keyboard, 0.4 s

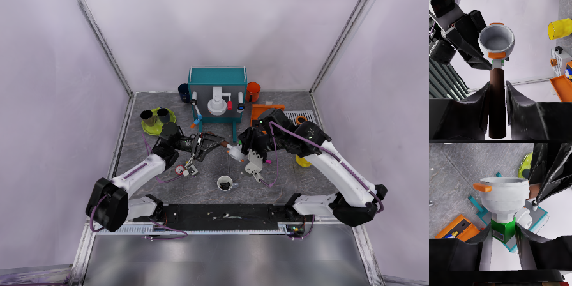R 101 633 369, -61 77 22, -73 -64 23, 35. L 16 641 372, 97 -2 -26, 9 96 28, 22. Camera 951, -1 87 50, 100 1 0

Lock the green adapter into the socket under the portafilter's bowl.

R> f2 s2 z16 L> x22
